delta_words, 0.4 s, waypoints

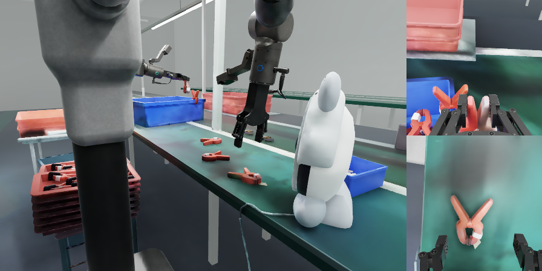R 111 147 577, -12 99 11, 76 2 65, 71. L -89 4 1308, 83 22 51, 52 -3 -85, 24. Camera 242, 0 23 97, 100 0 0

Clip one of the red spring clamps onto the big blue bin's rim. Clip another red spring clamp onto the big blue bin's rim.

R right 5 down 28 near 27 tipnear 7 cw 5 tipright 7 open 1 L right 1 down 14 away 38 tipaway 1 ccw 7 tipleft 3 close 24
